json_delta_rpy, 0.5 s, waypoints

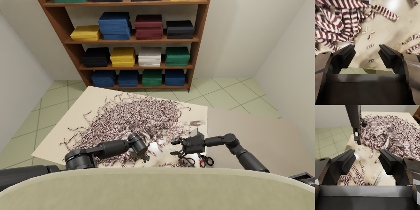R 457 -81 230, 10 79 -61, 99 -13 -1, 54. L 428 136 93, -1 0 -100, -12 -99 0, 56. Base. Camera 120 0 1070, 64 2 -77, 0 -100 -2

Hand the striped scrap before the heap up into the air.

{"right": {"position": {"x": 1.7, "y": 1.6, "z": -2.5}, "rotation": {"roll": 0.3, "pitch": -0.1, "yaw": 0.0}, "grip": 0.53}, "left": {"position": {"x": 2.8, "y": -4.4, "z": -17.9}, "rotation": {"roll": -0.4, "pitch": 0.0, "yaw": 0.1}, "grip": 0.56}, "base": {"forward": -0.2, "left": 0.2, "turn_left": 0.0}}
